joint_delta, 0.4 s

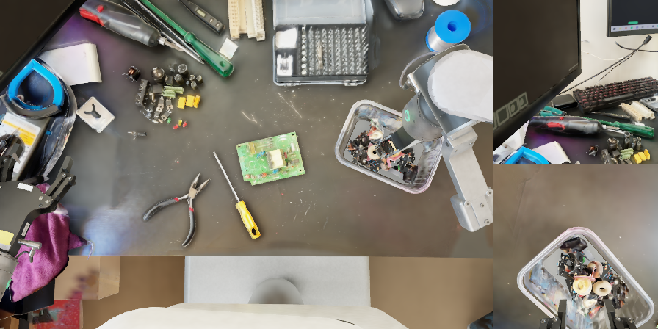R joints 92 56 -114 -119 -30 -47 62, 295 -187 90, 0 0 -100, -42 91 0, 37. L joints 76 26 -29 -126 -35 -17 -19, 261 332 155, 93 -24 -27, -25 -97 -1, 70. Camera 152 -4 855, 15 6 -99, 1 -100 -6

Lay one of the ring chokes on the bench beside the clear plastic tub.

R460491494520450522472499
